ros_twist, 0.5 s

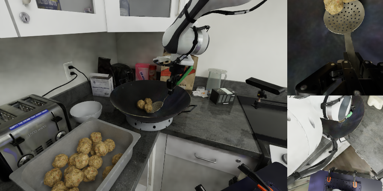R 592 -71 166, 7 11 -99, 49 -87 -6, 17. Camera 47 362 492, 80 -39 -46, -44 -90 1

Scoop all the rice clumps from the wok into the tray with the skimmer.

twist: {linear: {x: 0.027, y: 0.032, z: -0.031}, angular: {x: 0.30, y: -0.24, z: 0.03}}
gripper: {position: 0.000}
